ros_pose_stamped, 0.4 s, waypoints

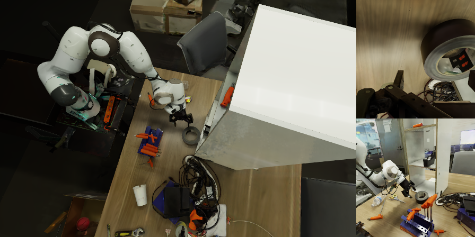R 621 54 102, 25 -46 -85, 97 18 19, 82. Camera 681 -255 1271, -8 29 -95, 96 27 0
pose: {position: {x: 0.6213, y: 0.0540, z: 0.1025}, orientation: {x: 0.635, y: 0.723, z: -0.091, w: 0.256}}
gripper: {position: 0.0824}

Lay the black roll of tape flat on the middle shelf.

pose: {position: {x: 0.6301, y: 0.0424, z: 0.0943}, orientation: {x: 0.567, y: 0.758, z: -0.147, w: 0.288}}
